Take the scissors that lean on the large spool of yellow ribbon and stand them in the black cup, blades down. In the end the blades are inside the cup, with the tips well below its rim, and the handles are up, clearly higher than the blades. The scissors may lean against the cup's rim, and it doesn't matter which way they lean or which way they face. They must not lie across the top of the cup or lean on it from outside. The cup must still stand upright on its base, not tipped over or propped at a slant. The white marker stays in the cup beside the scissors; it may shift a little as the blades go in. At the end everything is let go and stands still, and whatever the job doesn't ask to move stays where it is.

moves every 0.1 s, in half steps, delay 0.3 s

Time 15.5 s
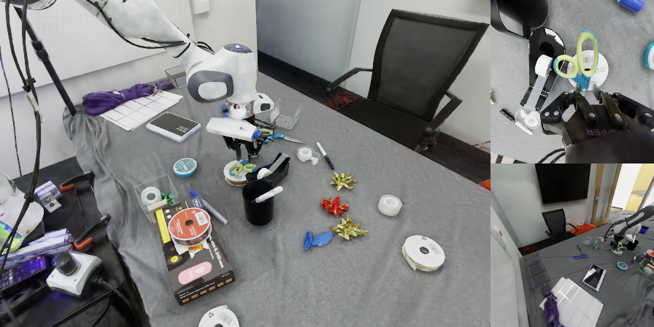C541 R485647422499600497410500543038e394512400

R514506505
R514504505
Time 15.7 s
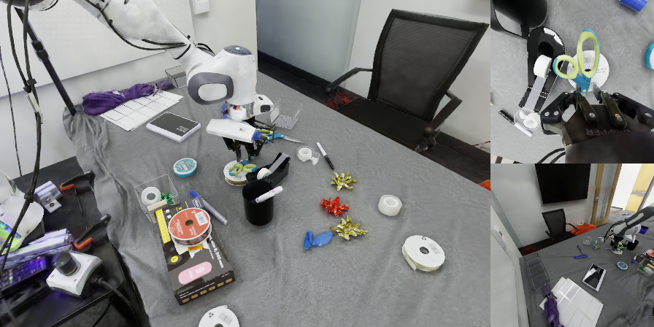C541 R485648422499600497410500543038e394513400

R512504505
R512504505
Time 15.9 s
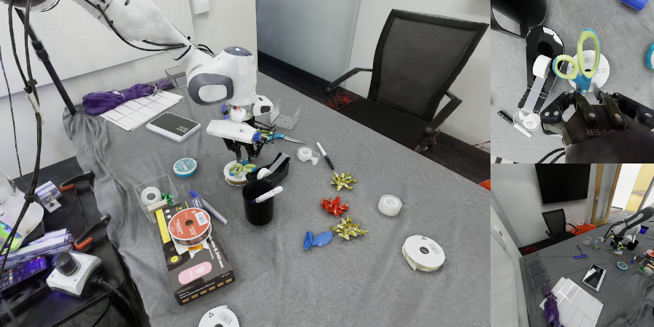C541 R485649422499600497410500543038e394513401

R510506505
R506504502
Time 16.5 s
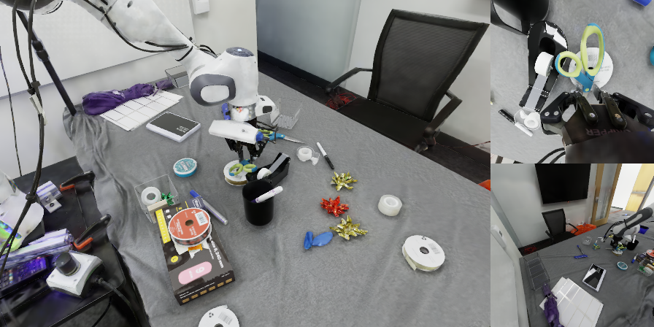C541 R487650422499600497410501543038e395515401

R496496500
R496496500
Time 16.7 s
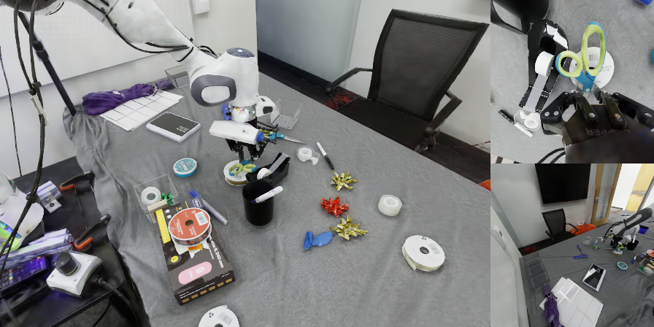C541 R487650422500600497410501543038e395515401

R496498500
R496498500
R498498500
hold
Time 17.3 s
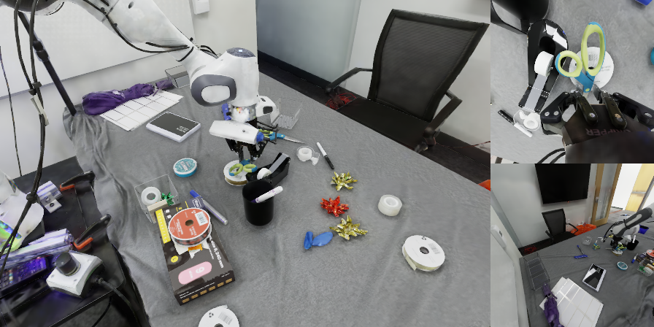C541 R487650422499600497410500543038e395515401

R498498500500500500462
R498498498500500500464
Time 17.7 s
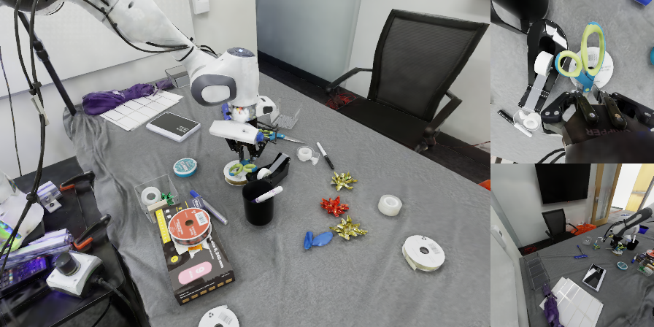C541 R487650423499600497410500543026e395515401

R498498498500500500479
R498498498500500500479
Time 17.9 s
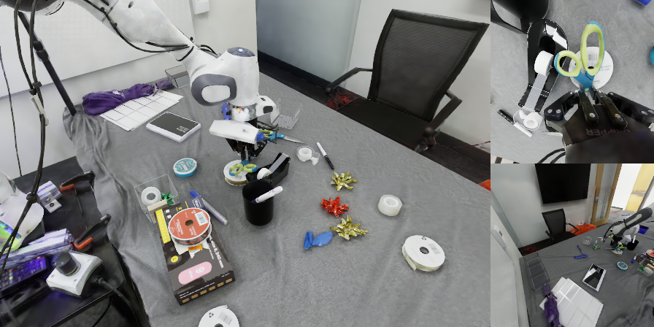C541 R487650423499600497410500543022e395515401

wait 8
R498470498
R498440496
R499398486490494503490
R499366476478488507490
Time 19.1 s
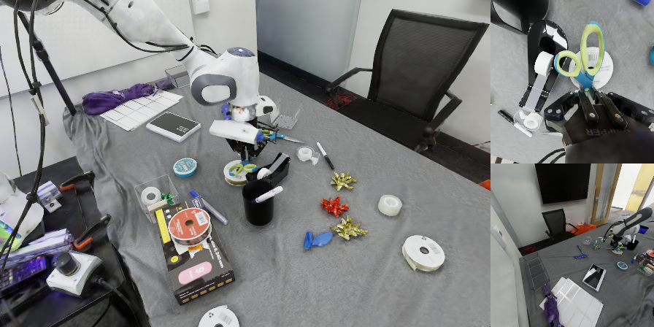C541 R487649422499600497410500543021e395515401

R502350458464482508490
R506348452455478510490
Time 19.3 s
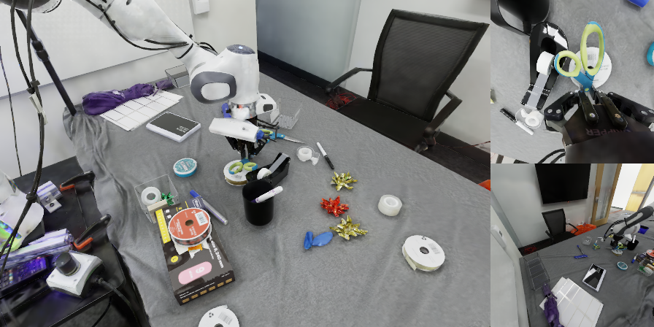C541 R487646422498600498410500543021e394513400

R513364441451478509490
R520380431448478507490
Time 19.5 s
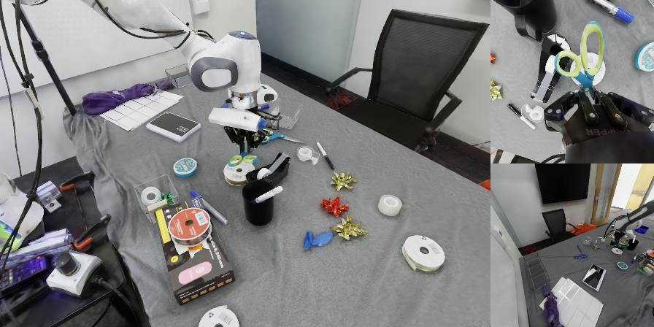C541 R487637420496600493408499539021e392509399

R526398419446476507490
R529410413446474507490
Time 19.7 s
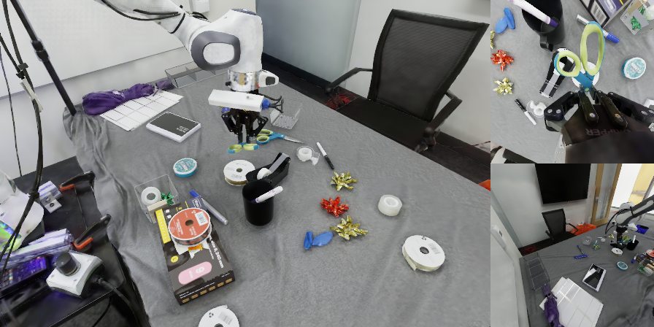C541 R486625416493598484405498532021e389505398

R531422411446472507490
R535430410446472507490
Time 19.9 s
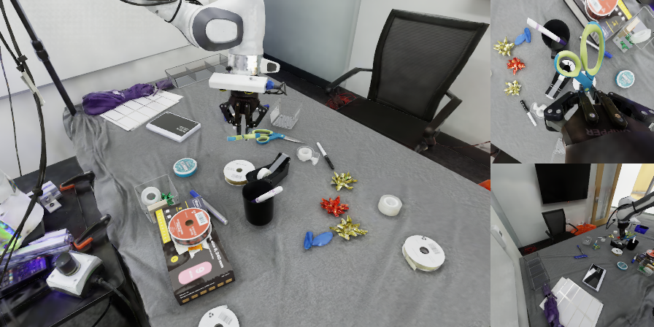C541 R486616411491596472404498527021e387503398

R537444410446472507490
R539454412446470507490
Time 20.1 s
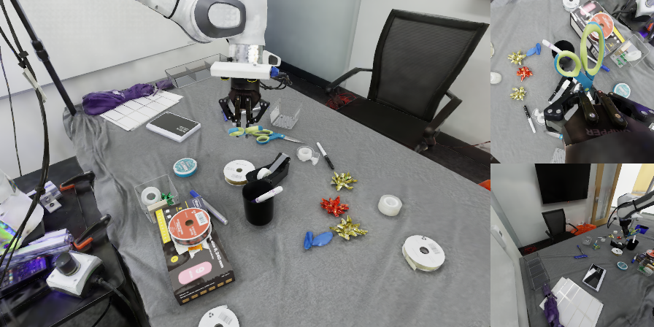C541 R486609403490591460402498521021e387503398

R537472442458478504490
R537480446458476504490
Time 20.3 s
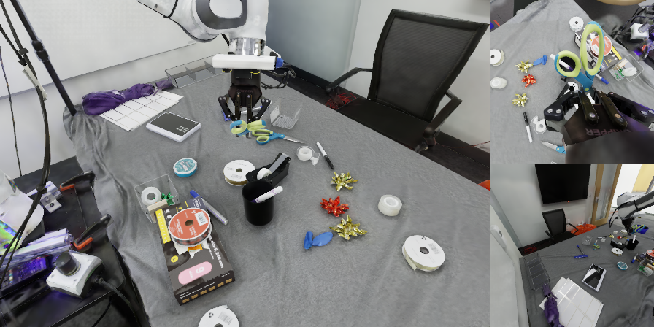C541 R487604396490586450401497515021e386503398

R537480442454474506490
R537484436448472505490
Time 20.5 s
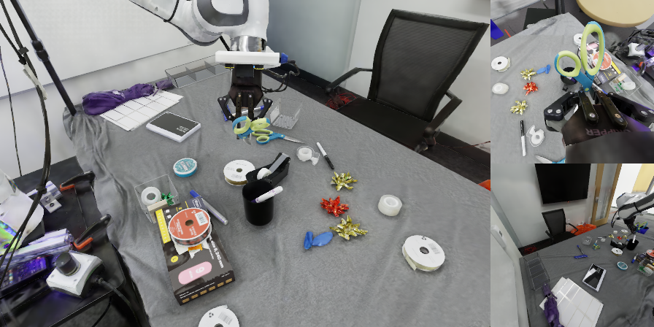C541 R488601388491580440401495509021e387504399

R535490440448472505490
R528496459458476504490
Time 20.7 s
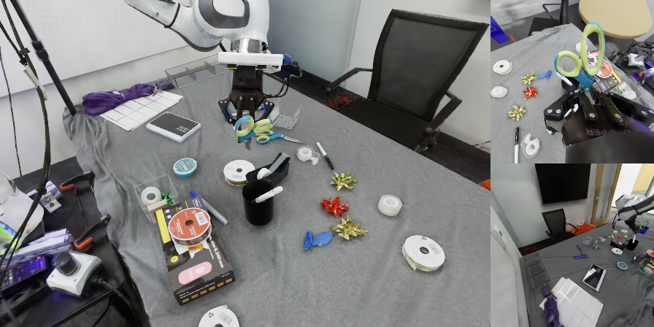C541 R489600384492574434400493504021e387505400

R526500469462478502490
R527500479466478500490
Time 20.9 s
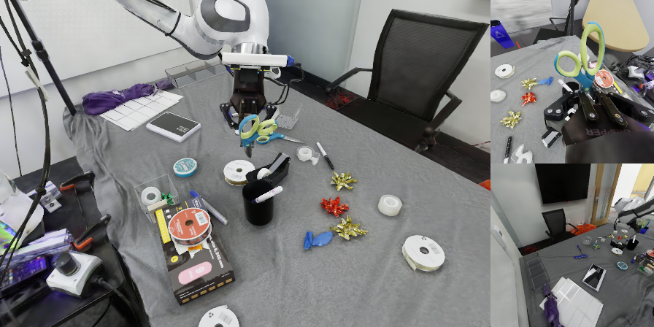C541 R490599376494564424401489498021e388507402

R529498485470480500490
R528504493478484497490
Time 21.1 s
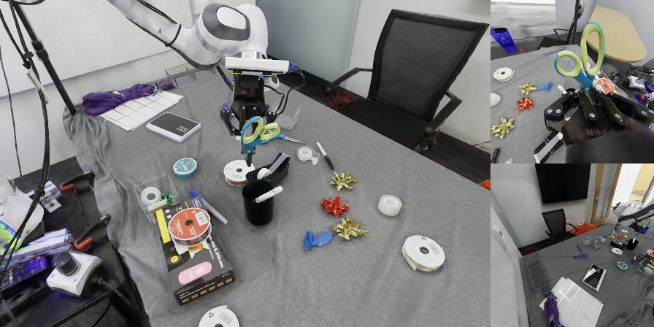C541 R490600374496559420401487496021e388509403

R528506499484486495490
R530508502488488493490
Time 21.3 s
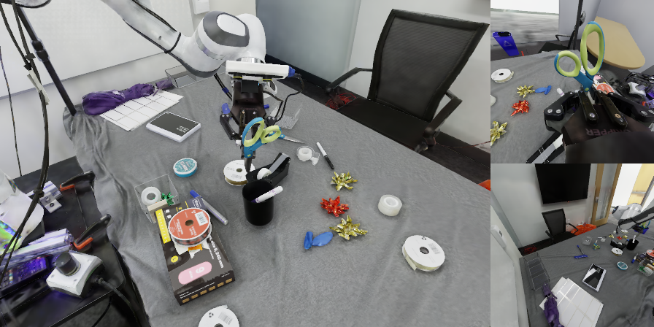C541 R490601371497554416402484493021e388510405

R530508504490488491490
R530510506490490491490
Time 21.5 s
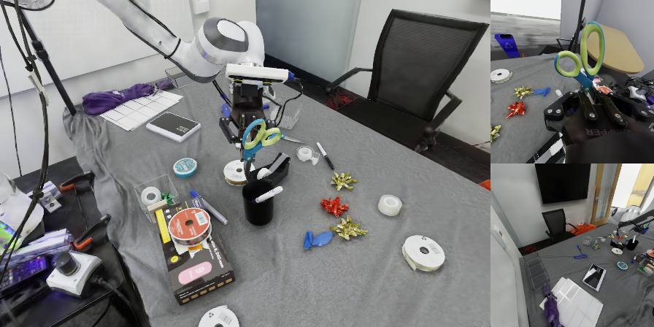C541 R490602370498550414402482492021e388511406

R530510506490490491490
R532504510490490491490
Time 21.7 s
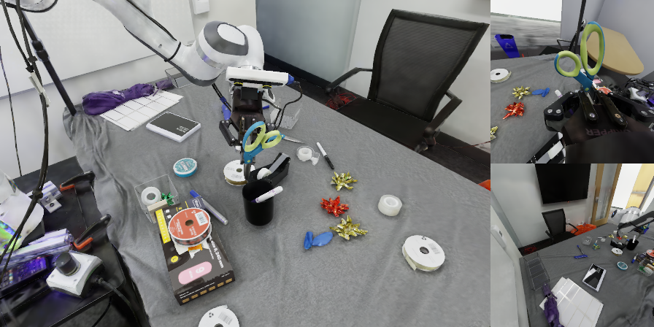C541 R490603369498549413402481491021e389512406

R532500510493490490490
R531496512493490490490
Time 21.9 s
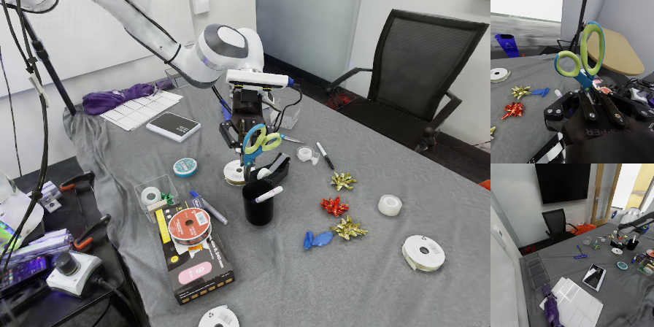C541 R490604368498549413402481491021e389512406

R531494514495490490490
R531494514495492490490
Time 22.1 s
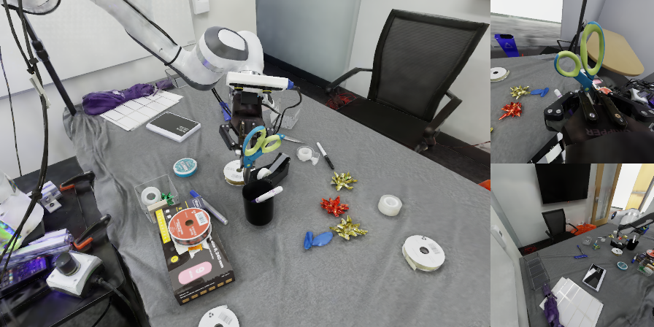C541 R490605368498548412402480491021e389513407

R531494514495492490490
R525494511495494490490
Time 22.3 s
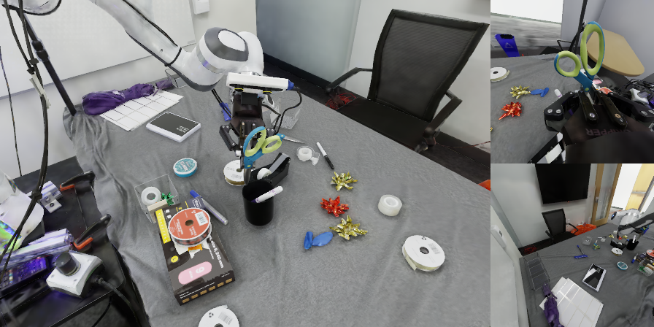C541 R490605368499548412402480491021e389513407

R520496509494496492490
R514498507496498494490
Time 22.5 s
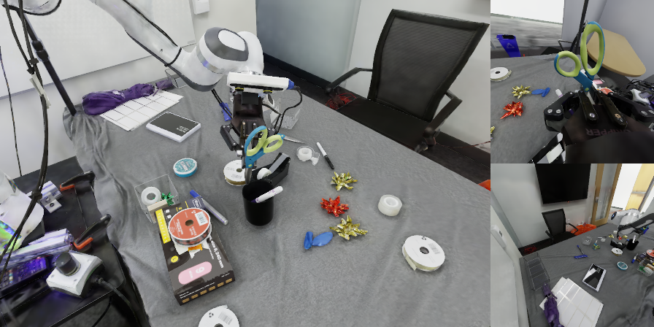C541 R492605368501548412402481489021e389513407

R508500502
R504500500
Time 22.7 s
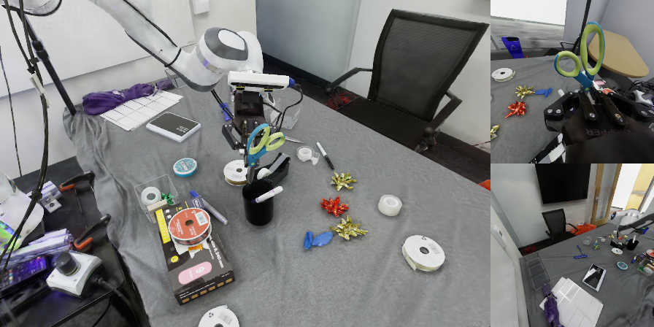C541 R493605369503547412402482488021e389514408

hold
hold
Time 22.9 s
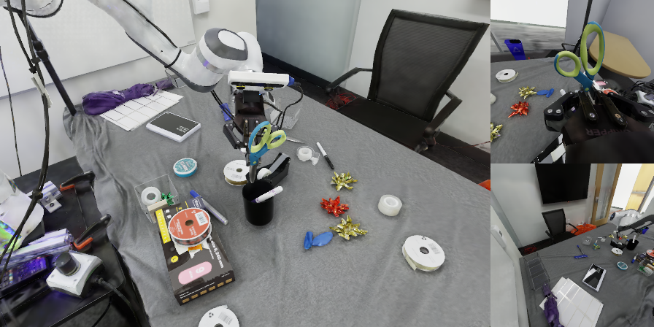C541 R494605370504546411402484487021e389515408

hold
hold
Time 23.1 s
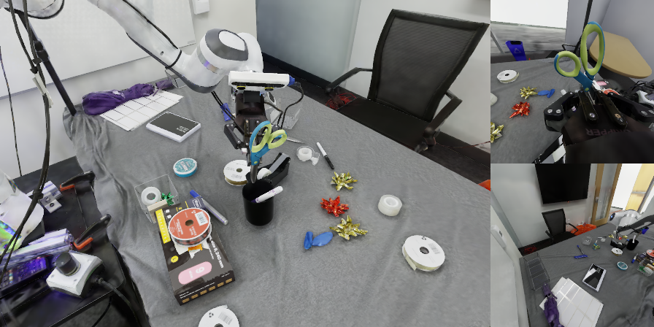C541 R494605370505545411402484487021e389515409

hold
R496522502
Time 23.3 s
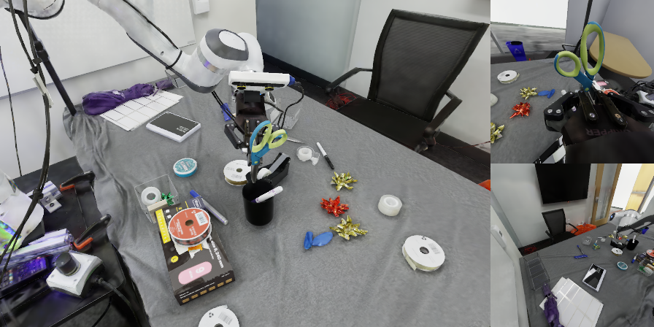C541 R494605370505545411402485487021e389515409

R494546506
R493568510
R491582512
R491580514
R495560510
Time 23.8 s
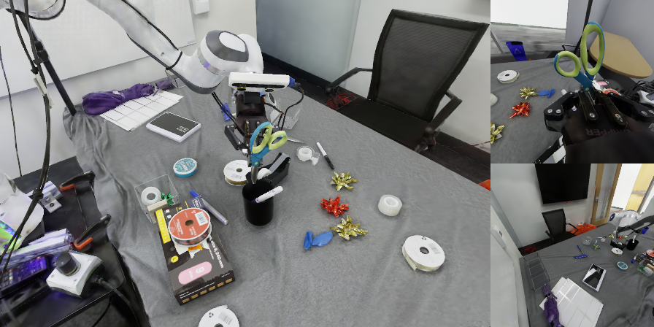C541 R494606370505545411402485487021e389516409

R497550510506504500490
R497542510506504500490
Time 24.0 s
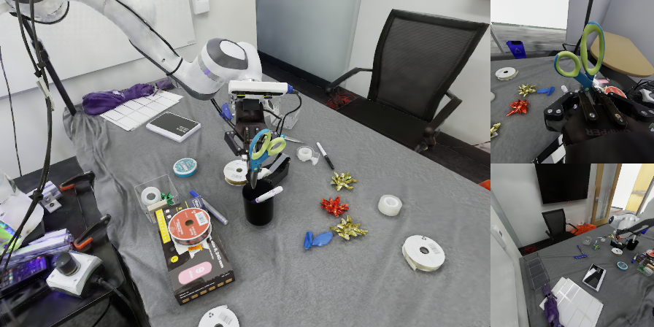C541 R493613370506544410402485486021e390519410

R497540512508504500490
R495538512508504500490
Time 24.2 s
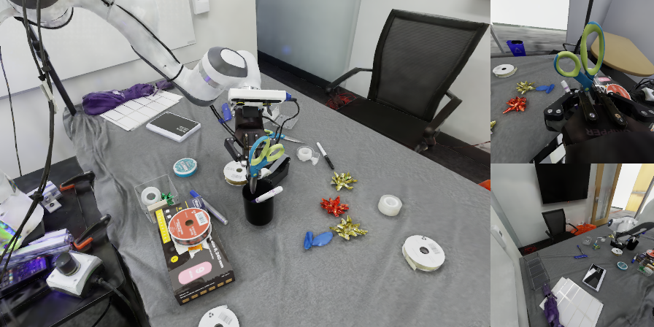C541 R493616370506543410402484486021e391521411

R493538512508504502490
R493536510506504502490
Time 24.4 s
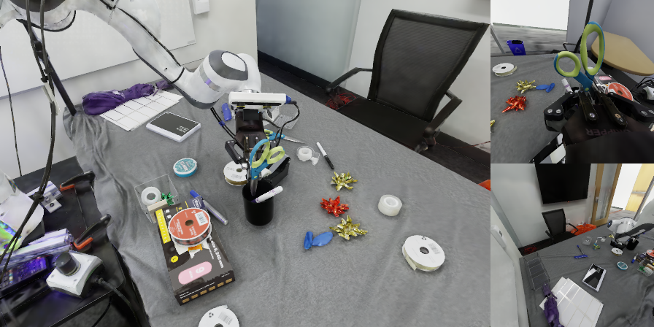C541 R493617371506543410402485486021e391522411

R493536510506504502490
R493536510506504500490
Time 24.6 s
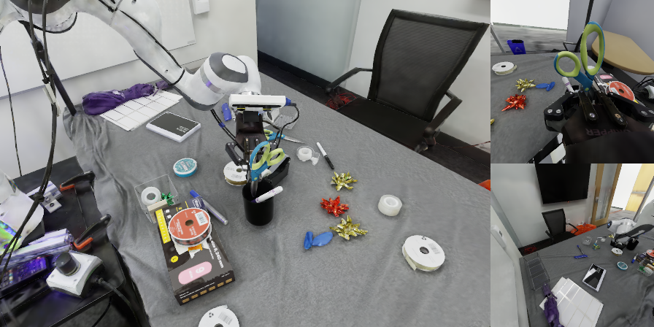C541 R494619371506543410402485486021e392523412

R496532508506504500490
R496526508506506500490
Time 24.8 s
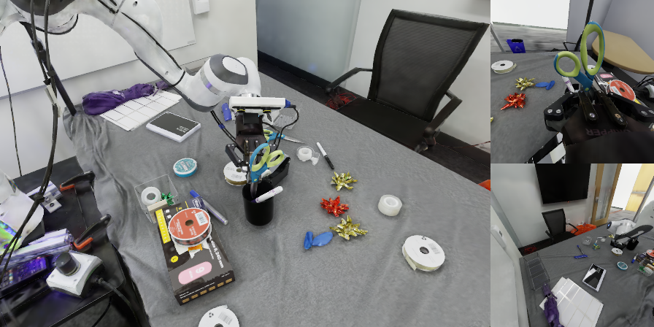C541 R493621371506543410402485486021e392524412

R496520506506506502490
R494516506508506502490
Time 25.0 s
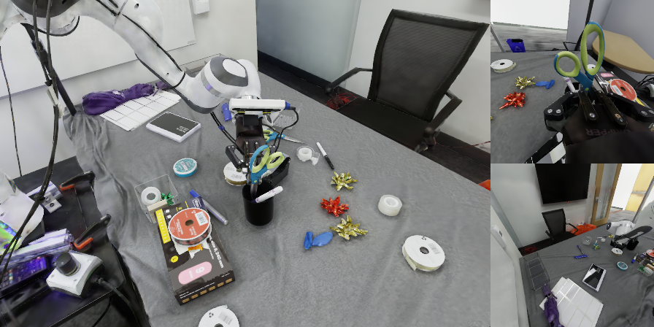C541 R493622372506543410402485486021e392525412

R494514506506504502490
R492514506506504502490
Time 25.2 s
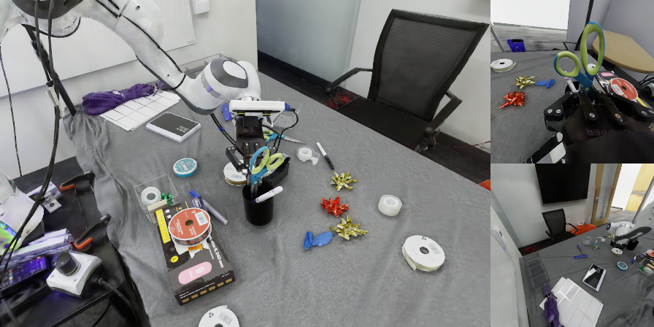C541 R493623372507543410402485486021e392526412

R492512506506504502490
R494508504
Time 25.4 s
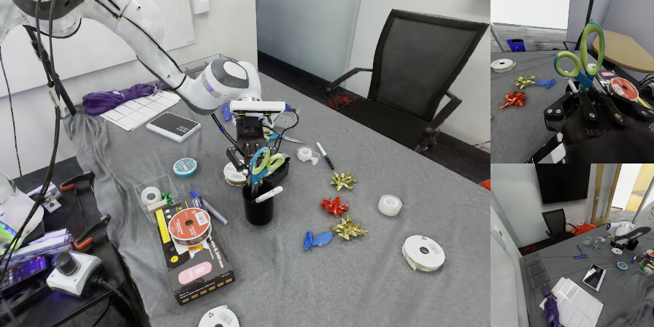C541 R494623372506543410402485486021e393526412

R496502502
hold
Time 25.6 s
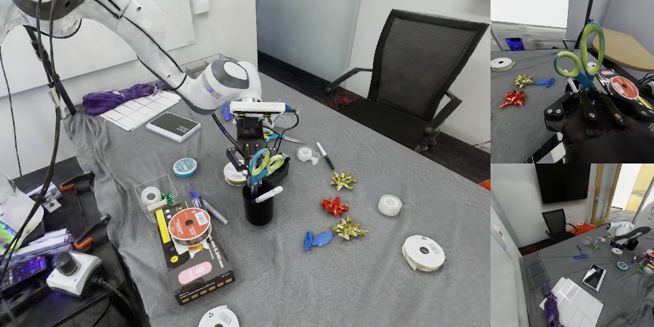C541 R493624372505545411402485487021e393526412

hold
hold
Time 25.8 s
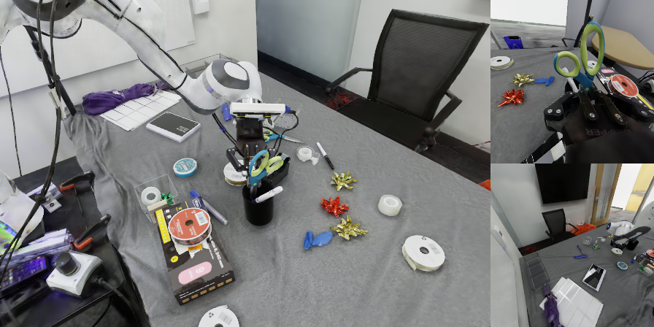C541 R493625373505546411402485487021e393526412

hold
R498496500
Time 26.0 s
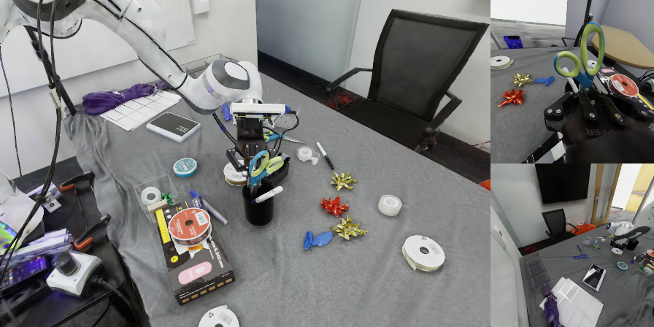C541 R493625373504546411402485488021e393526411

R498496500
R498496500
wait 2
R498498500500500502519
R498498500500500502519
R498500500500500502519
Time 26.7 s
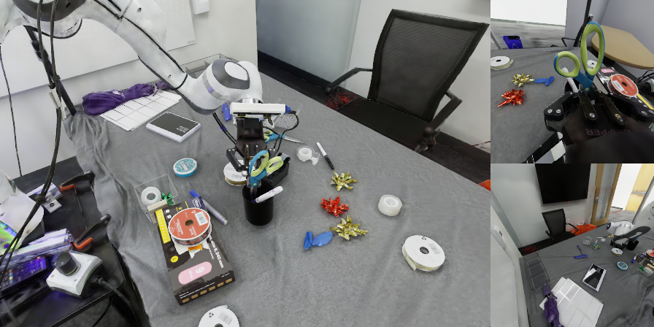C541 R493625372504546411402485488021e393526411

R500500500500500500511
hold
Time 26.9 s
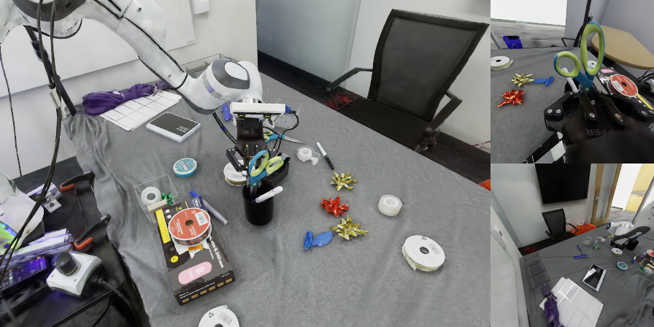C541 R493625372504546411402485488025e393526411

hold
hold
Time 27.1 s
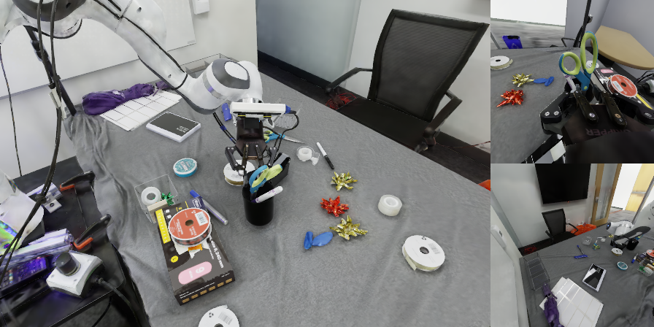C541 R493625372504546411402485488039e393526411

hold
hold
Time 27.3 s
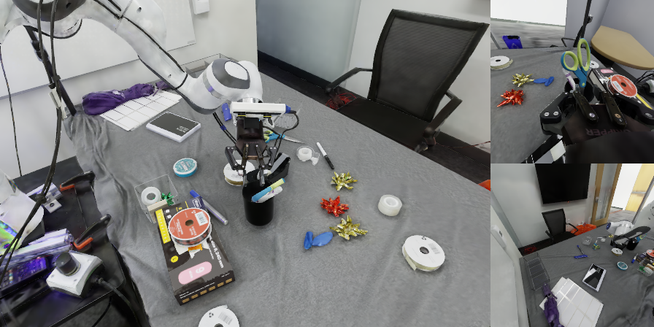C541 R493625372504546411402485488040e393526411

hold
hold
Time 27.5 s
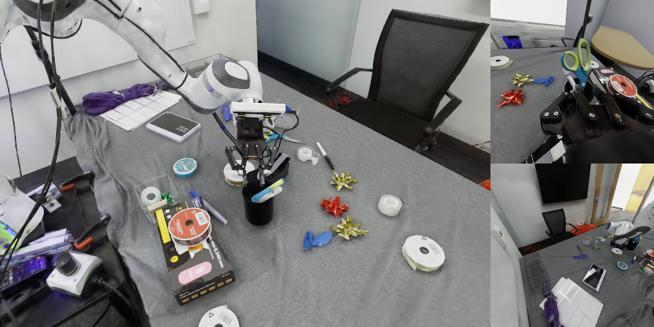C541 R493625373504546411402485488040e393526411

hold
R499490514
R499480526
R498460542
R495444552
R493424558500498500517
R493410560500498502517
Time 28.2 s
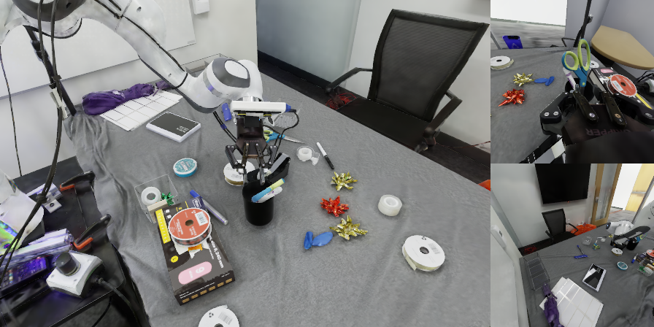C541 R493624374504546411402485488040e393526412

R493408550500500502528
R494408542500500502519
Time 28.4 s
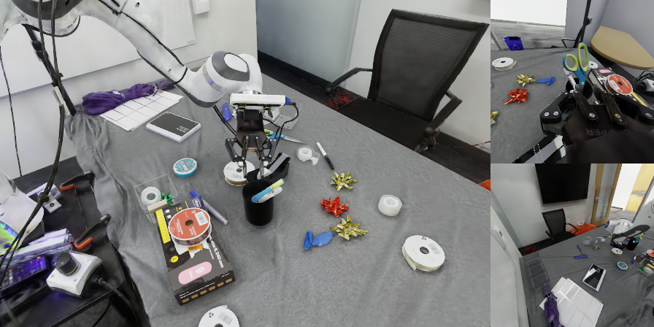C541 R493619379504546411402485488042e392524412

R497438524500500502511
R497466510
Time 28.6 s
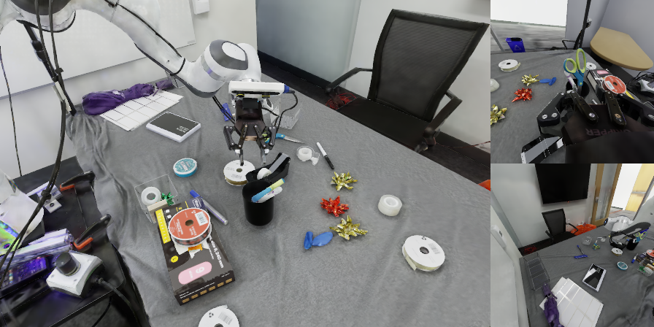C541 R493614382504546411402485488055e390522412

R498488502
hold
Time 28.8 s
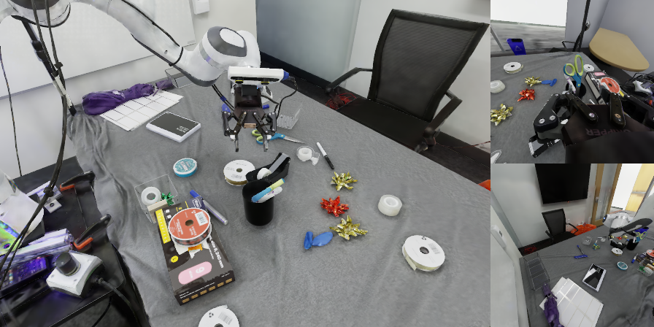C541 R492607386504546411402485488069e389520412

hold
hold
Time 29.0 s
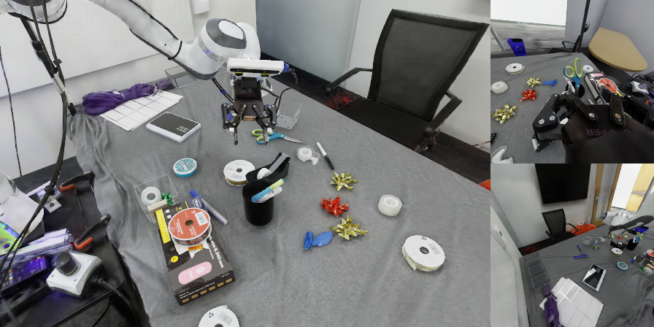C541 R492604386504547412402485488070e388519412

hold
hold
